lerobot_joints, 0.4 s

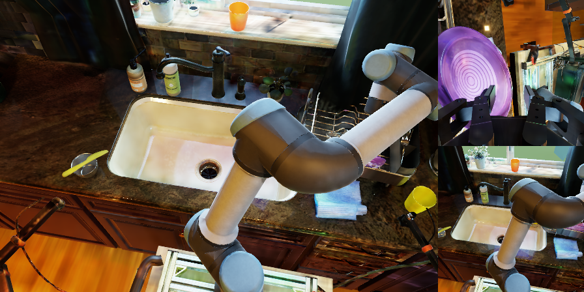R joints -223 -67 72 -62 -111 61, 411 -314 255, -61 8 -79, -78 10 61, 40. Camera -204 27 1118, 54 9 -84, 17 -99 0
{"j1.pos": -222.6, "j2.pos": -67.1, "j3.pos": 72.2, "j4.pos": -62.5, "j5.pos": -110.7, "j6.pos": 60.7, "grip.pos": 47}

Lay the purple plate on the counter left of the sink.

{"j1.pos": -222.9, "j2.pos": -68.1, "j3.pos": 74.4, "j4.pos": -64.0, "j5.pos": -110.9, "j6.pos": 60.5, "grip.pos": 47}
